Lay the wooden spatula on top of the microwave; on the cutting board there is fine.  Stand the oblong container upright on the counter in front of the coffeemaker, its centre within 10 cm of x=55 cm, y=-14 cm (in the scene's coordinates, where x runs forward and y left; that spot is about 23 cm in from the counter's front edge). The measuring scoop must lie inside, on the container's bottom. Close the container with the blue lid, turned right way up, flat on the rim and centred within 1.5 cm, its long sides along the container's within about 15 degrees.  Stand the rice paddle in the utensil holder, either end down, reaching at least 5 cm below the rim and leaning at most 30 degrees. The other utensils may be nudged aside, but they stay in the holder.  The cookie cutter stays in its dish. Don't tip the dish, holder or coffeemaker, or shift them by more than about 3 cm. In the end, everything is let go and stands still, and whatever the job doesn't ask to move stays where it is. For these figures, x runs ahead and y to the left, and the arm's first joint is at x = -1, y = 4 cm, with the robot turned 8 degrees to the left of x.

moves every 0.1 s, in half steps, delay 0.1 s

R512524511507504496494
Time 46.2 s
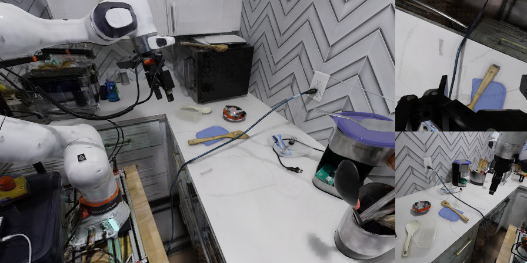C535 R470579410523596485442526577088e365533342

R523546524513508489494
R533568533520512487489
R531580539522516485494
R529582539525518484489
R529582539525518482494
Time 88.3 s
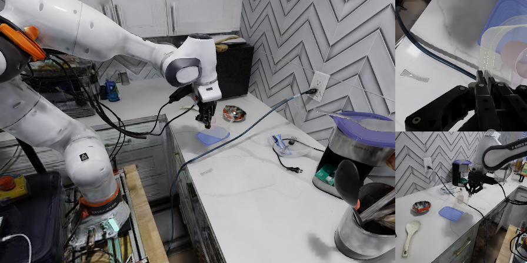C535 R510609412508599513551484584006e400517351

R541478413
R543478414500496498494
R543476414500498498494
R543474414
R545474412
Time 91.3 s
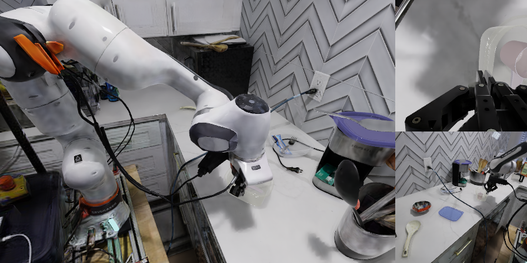C535 R534631351507599513556485582006e421516355

R526496494501498494494
R526496494
R526496494503496497524
R522496495503498497524
R520494493500498498524
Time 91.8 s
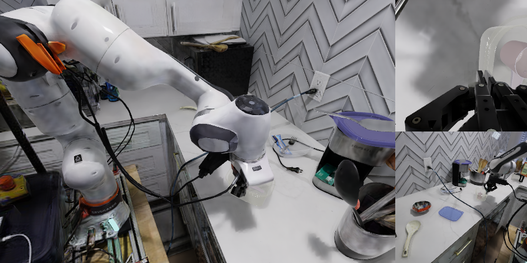C535 R535632351508599514555484582014e422516355

R514492493500500498515
R509492498500500498507
R502494500
R498496501
R496498501
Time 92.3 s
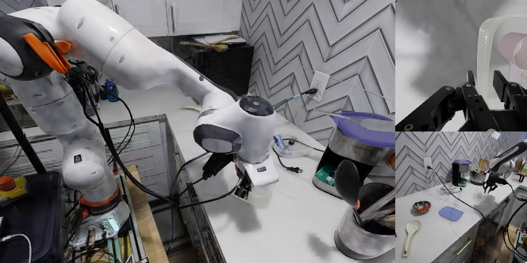C535 R538631350510599514554483582030e424516356

R495498503
R495498503
R497498503
R497498503
R497498503
R497498503
R495498503
R495498503
R496498501
R496498501
R496500501
R495500503
R496502501
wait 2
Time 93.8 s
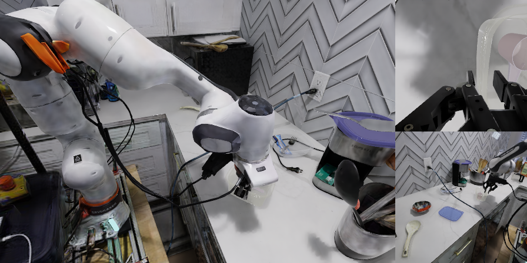C535 R537631350510599514554483582030e422516355

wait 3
R499450498
R497402495
R492390516499498504505
R487396536498498508505
R481436559499496512511
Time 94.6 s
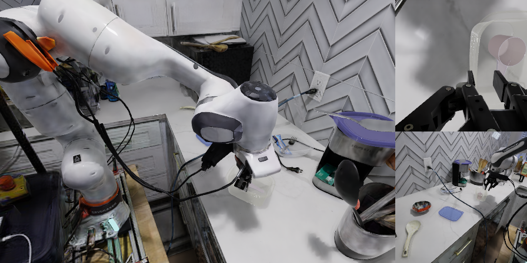C535 R536618353508598517553481583034e418516354

R481470574498496516507
R482494580496496517512
R486502587497496518506
R487502590497498518511
R489500590500498516506
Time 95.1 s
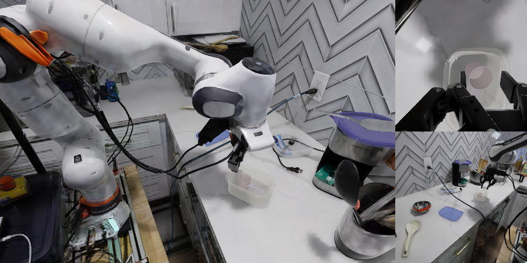C535 R530614368498598518550485585048e415516354

R493500593502498517511
R495502594502498517506
R495504594501498519511
R496504596499498518505
R496504596499498518511
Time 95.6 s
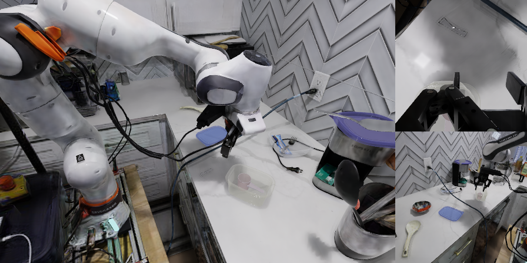C535 R525613386489597521547486587065e417516357

R498504597499498518506
R498504597499498518511
R498506597499498518507
R498508597499498518509
R498508597497498518500
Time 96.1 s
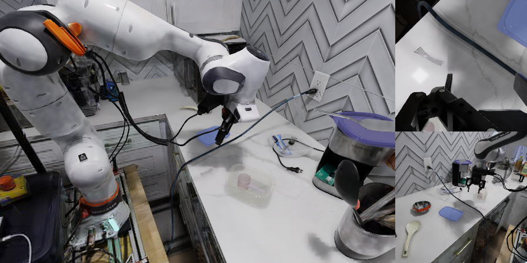C535 R520613404478595523544488589076e422516361

R499510599498498516507
R499510599498500516500
R499512601498500516505
R499512599498500516500
R499514599496500515500
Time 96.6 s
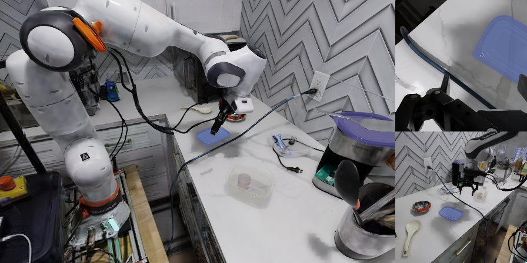C535 R516614421469592524541490591086e427517367

R501514601496500515500
R501516601496500515500
R501518601497500514500
R501520601495500513500
R501520601495500513500
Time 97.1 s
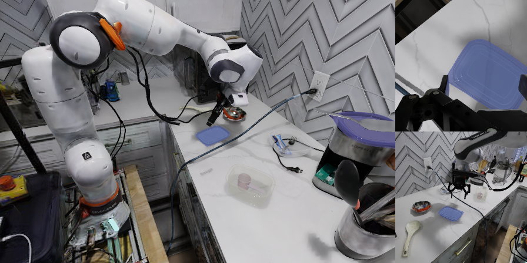C535 R512615439462589524539492592086e433519374

R500520603495500513500
R502520606495500513500
R502522604495500513500
R502522606495500513500
R502522606495498513500
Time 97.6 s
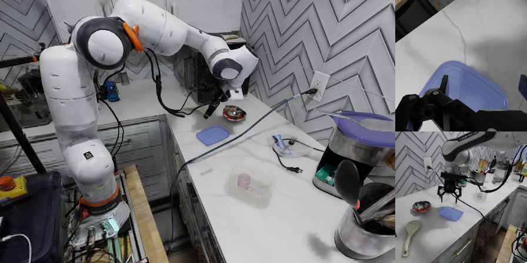C535 R509616456455586524536493593086e440523382

R500524605495498513500
R502524606495500513500
R501526608495500513500
R501526608495500513500
R499526607493500513500
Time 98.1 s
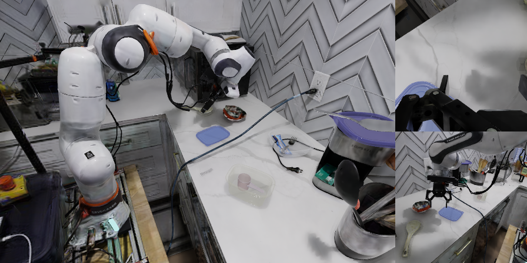C535 R505618474448582523534494594086e446529391

R499526609493500513500
R499526609493500513500
R498530611493498513500
R501534610493498511500
R506532582494500509500
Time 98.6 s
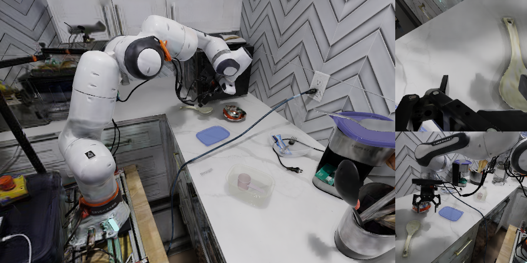C535 R502619491441578522531496595086e452537399

R505538576492502506500
R505542567493502504500
R504542565493504504500
R503536552493504502500
R503538546493504502500
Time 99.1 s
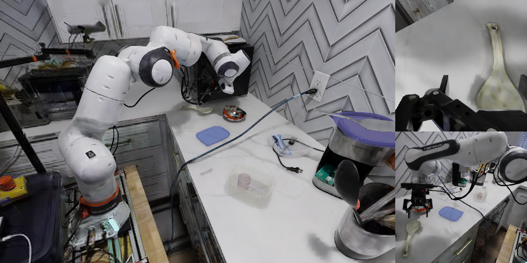C535 R501623501439576522530497595086e457544406

R502538540493504502500
R503538538492504500500
R504538534492504500500
R504536534492504500500
R504536532492504500500
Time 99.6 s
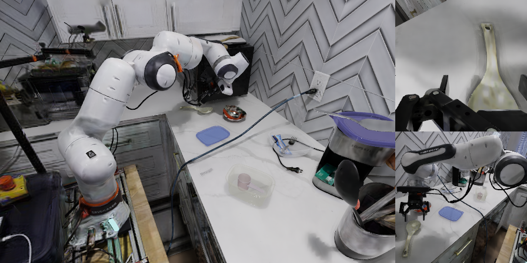C535 R501626505438576521529497596086e458548408

R502536532492506500500
R502536532494506500500
R503532528494506499500
R504528524494506499500
R507526522494506499500
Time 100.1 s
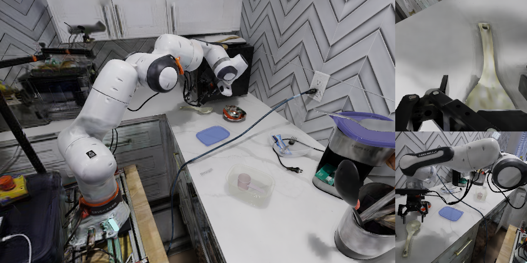C535 R500628507438575521529498596086e459550410

R507524522494506499500
R507524522494506499500
R507524520492506498500
R506524518494504499500
R507518514
R507512506
